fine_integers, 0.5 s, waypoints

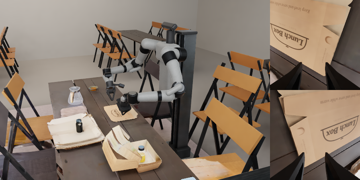R 395 -118 66, 0 51 -86, 14 85 50, 32. L 396 132 67, 1 -50 -86, -16 85 -50, 36. Camera 882 1695 821, -33 -88 -34, -94 35 0
39465,-11760,6597,-2128,-29890,-8147,3161,39620,13215,6695,2507,-29914,8063,3649

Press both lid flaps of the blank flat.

38661,-17192,11579,-1710,-30340,-6558,8836,38633,18639,11400,2115,-30341,6381,8848
